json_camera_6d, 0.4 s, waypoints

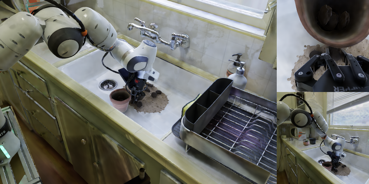R -23 39 1368, -22 77 61, -44 -63 64, 31. Camera 918, 0 -78 -63
{"arm": {"position": [-0.023, 0.039, 1.368], "rotation": [-0.870, 0.129, -0.475, -0.442, -0.631, 0.638], "gripper": 0.031}}

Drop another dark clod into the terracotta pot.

{"arm": {"position": [-0.028, 0.037, 1.370], "rotation": [-0.873, 0.137, -0.468, -0.441, -0.630, 0.639], "gripper": 0.000}}
